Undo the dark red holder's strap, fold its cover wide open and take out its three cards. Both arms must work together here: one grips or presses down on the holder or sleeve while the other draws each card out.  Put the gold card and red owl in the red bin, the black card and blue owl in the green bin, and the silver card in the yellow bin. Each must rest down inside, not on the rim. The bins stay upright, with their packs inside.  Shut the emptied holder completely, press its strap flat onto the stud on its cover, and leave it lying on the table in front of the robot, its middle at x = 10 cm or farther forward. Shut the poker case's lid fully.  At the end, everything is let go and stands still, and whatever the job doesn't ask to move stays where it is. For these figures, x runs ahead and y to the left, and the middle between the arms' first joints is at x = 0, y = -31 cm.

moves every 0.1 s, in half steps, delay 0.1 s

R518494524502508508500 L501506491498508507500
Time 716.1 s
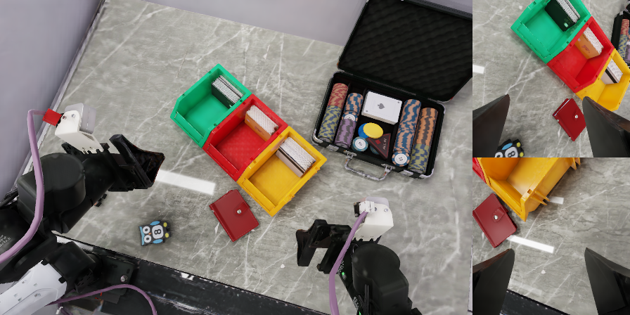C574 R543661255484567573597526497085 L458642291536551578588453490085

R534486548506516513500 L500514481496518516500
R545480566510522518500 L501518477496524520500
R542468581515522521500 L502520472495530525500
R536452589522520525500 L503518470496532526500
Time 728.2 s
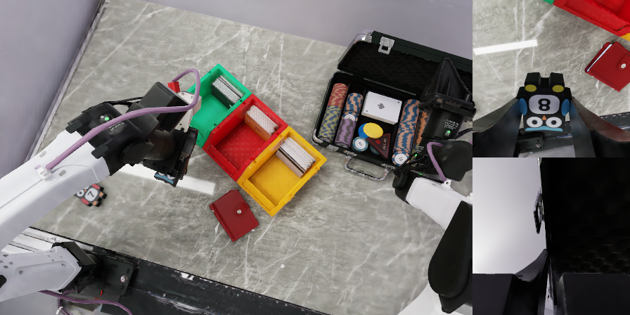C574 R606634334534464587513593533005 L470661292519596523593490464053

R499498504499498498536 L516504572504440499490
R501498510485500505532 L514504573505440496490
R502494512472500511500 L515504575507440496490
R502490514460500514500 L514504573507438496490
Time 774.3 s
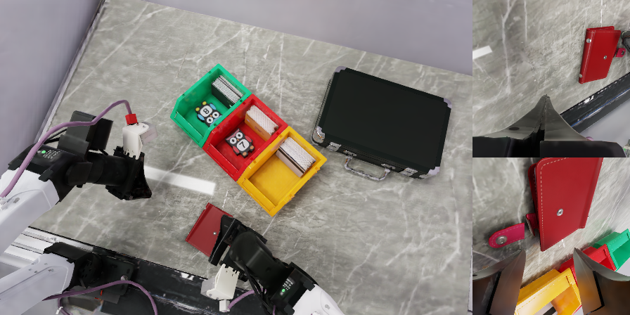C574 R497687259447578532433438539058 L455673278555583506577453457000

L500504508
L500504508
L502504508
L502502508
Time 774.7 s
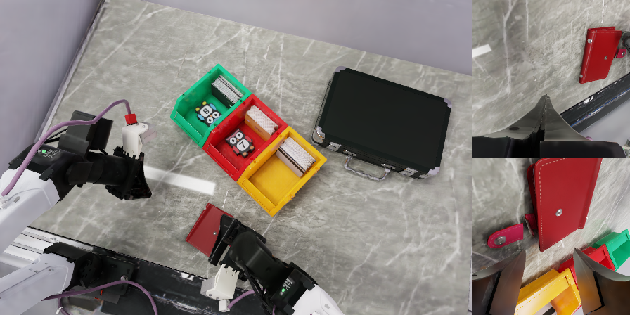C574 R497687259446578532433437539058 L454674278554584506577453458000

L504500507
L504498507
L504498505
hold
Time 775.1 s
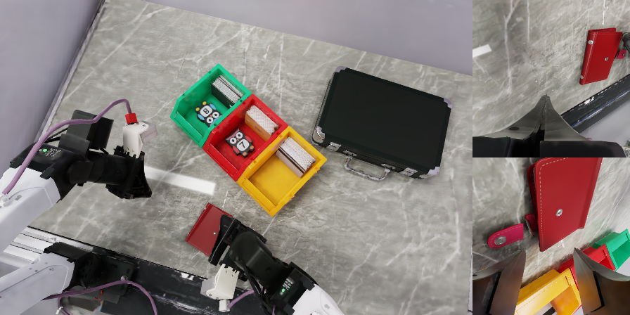C574 R497687259446578532433437539058 L455674278555584506577453458000

hold
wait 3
R492500502
R483500505500504500500
R478498509
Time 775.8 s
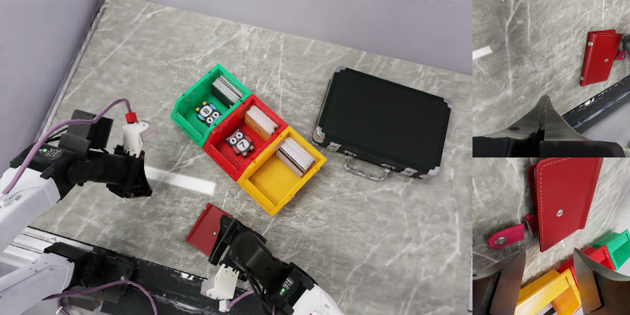C574 R497688259447578532432438539058 L455674279555583507577453457000

R474490516501506502500
R477490522501506502500
R480490523501508502500
R481490520501506502500
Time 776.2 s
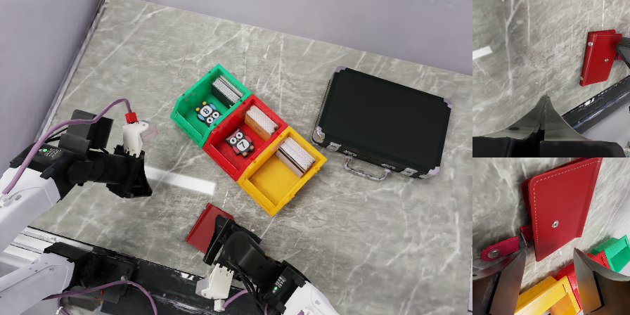C574 R494688260447579531432438539058 L455674279555583507577453457000

R481490520501506502500
R486490517502506501500
R490490514500506500500
R493490511500506500500
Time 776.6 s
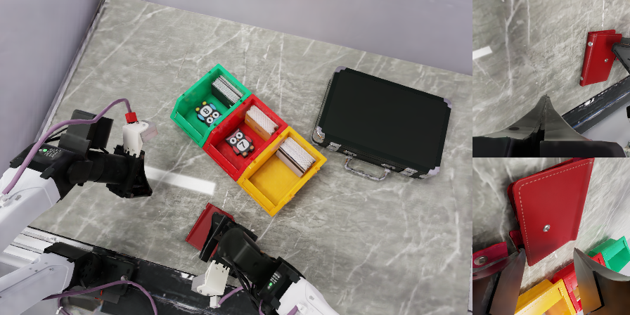C574 R492688261446578531432438539058 L455674279555583507577453457000

R495490512500506500500
R495490510500506500500
R495490510501506502500
R495490510
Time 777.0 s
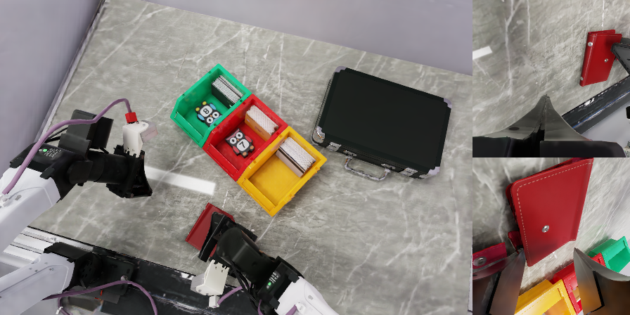C574 R492688261447579531432438540058 L455674279555583507577453457000

R497492509
R498494507
R501498504
hold
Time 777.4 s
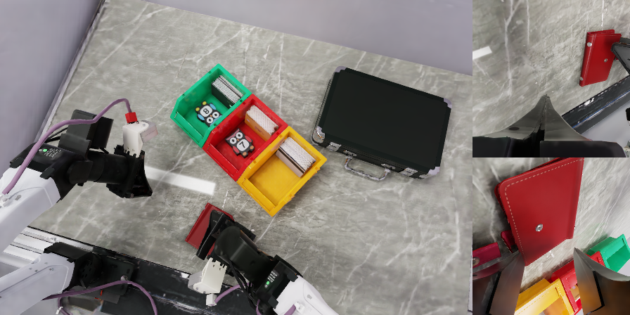C574 R491687262447578532433438541058 L455674279555583507577453457000

hold
R494490502
R490482501
R483472499502498499500
R476464497
R472460490
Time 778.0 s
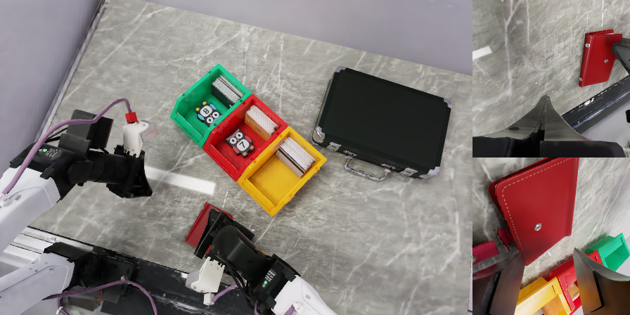C574 R490686262448579533433438541058 L455674279555583507577453457000

R470454484
R464452484
R456448486
R448452499
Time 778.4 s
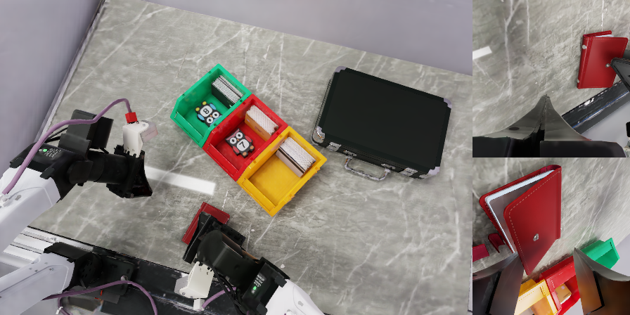C574 R484682260448579532432439540058 L455674279555583507577453457000

R442460509
R441478520
R443500526
R446516527496502495500
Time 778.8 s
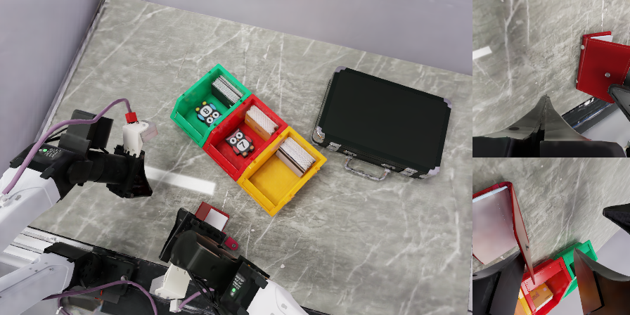C574 R473674263445577533434436539058 L455674279555583507577453457000

R446522529
R447526531
R445528532
R463520522
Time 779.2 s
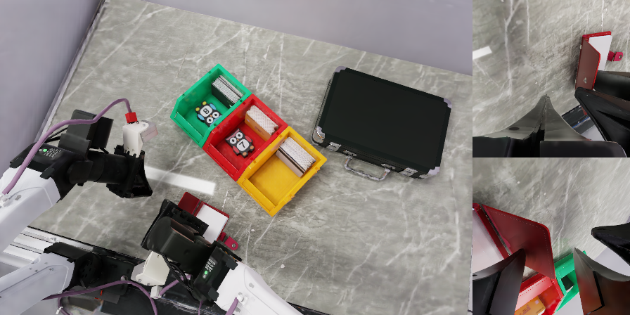C574 R464678268447578532433438540058 L455674279555583507577453457000

R482510510
R512478484499498498505
R526450469497498497505
R526448469
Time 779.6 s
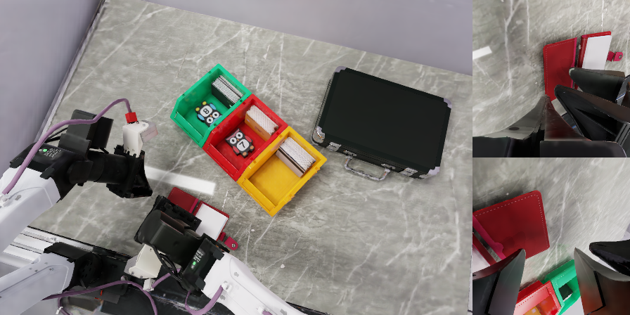C574 R461681270448579532432439541061 L455674279555583507577453457000

R543448457500500500493
R561464446500500500492
R560488450499500496494
R563502447499500498487 L527502487494504502521
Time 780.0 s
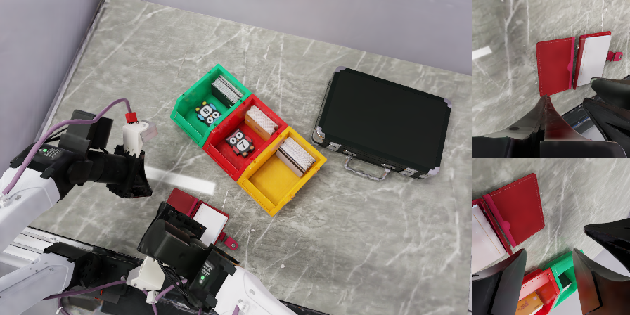C574 R466674264448579531432439540056 L455674279555583507577453457000

R562506450500500500488 L555502475490506501521
R559510453500500500491 L557502474490506501518
R555500454504500505488 L564504478490502501523
R551494455507502508488 L568502483490498503521
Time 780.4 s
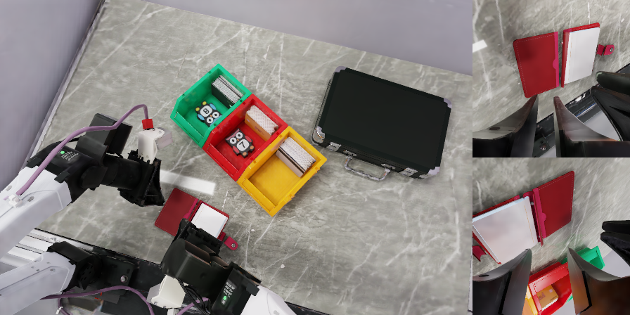C574 R475676257450582530430442541043 L461674274555583498574450455023

R548498460504502507491 L562502491494498502515
R550502459504502507487 L567504488495500504522
R547504463505502509487 L566504490495496504522
R548510464504500507491 L561504494495496504515
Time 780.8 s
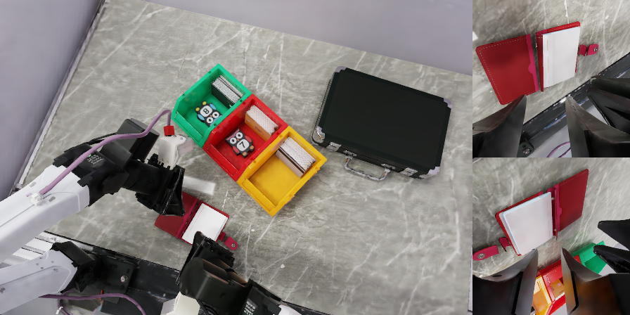C574 R482676250449580531431440541025 L471674269554584490573448456054

R535520472504500505488 L559508494496498501514
R521522485504500507489 L551512501499496502514
R515530489504500507492 L546514500501496502510
R514528490504500505500 L540512502
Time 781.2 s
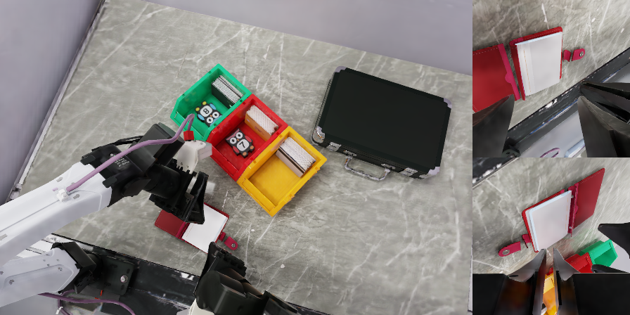C574 R487679246448580531431440541010 L479675266553584485573446457075

R510526493504500505490 L530514510504494501500
R506522494503500503490 L523514514506494500500
R509528495502500501495 L520516517506494500500
R511532495 L517516516508496500500
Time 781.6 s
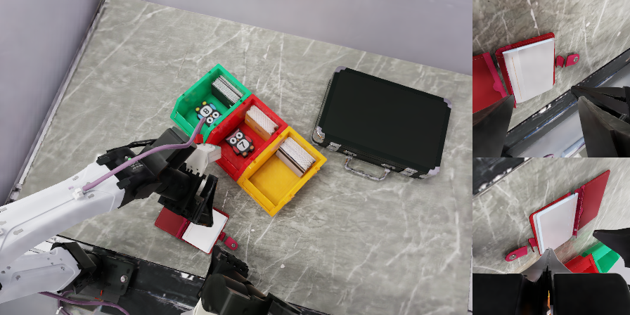C574 R488682246447578532432438540000 L483677265552584483573446459075

R513532494 L517518514508496500500
R513532494 L516518512508498500500
R511526495 L514518510507498502500
R508520493 L509516508507498502500
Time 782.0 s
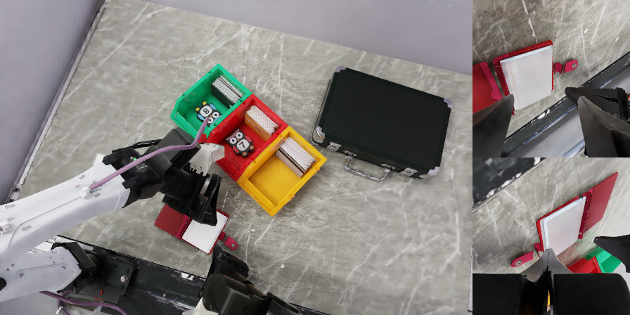C574 R488685245447579532432438540000 L485678265553583484573445458075

R508514493 L505512509507496502500
R510512493 L503510510507496502500
R513514494 L503508510507496502500
R513514494 L500510508507496502500
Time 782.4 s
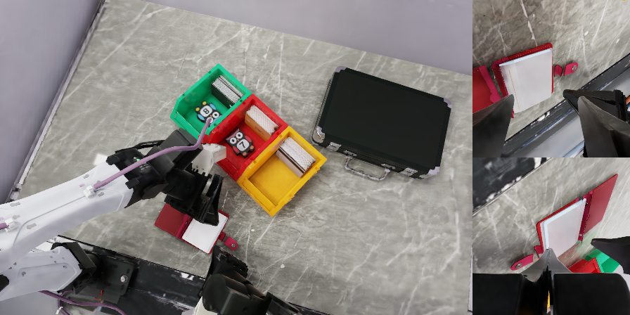C574 R488686245446578532433437539000 L486679266553583484573446458075

R513512494 L500508506
R506506498 L499508502
L496508499
L494506495
